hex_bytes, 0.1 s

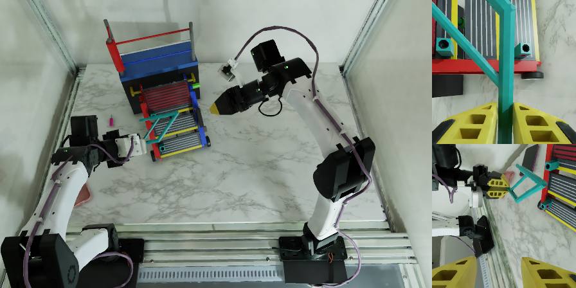R 4 641 479, -88 46 -13, 27 69 67, 34. L -249 787 448, 45 70 55, 20 52 -83, 11. Camera 946, 0 87 50, 100 -1 0

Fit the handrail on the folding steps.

800809803800800800A5E8F980C8647F38C88EBFFF
